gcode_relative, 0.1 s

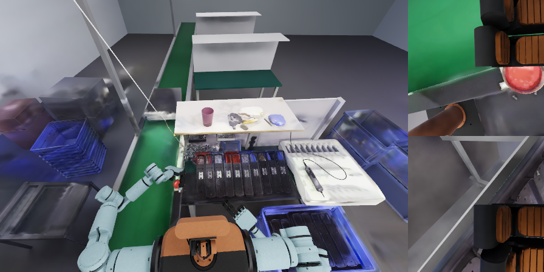R 269 -224 44, 45 2 -89, -86 -26 -44, 145, tips -79 -43 124, -126 -204 92, -100 -217 87, -14 -82 62, 5 -92 53. L 466 153 157, -64 15 -75, 77 15 -62, 141, tips -81 50 120, -117 209 88, -89 217 88, -12 83 62, 8 91 52. Camera -84 0 1219, 68 -4 -73, -6 -100 0

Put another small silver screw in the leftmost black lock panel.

T1 G91 G1 X0.0 Y0.0 Z0.0 A0.0 B0.0 C0.0 S144.7
T2 G91 G1 X-1.6 Y-4.3 Z0.5 A0.3 B-0.3 C0.0 S140.5
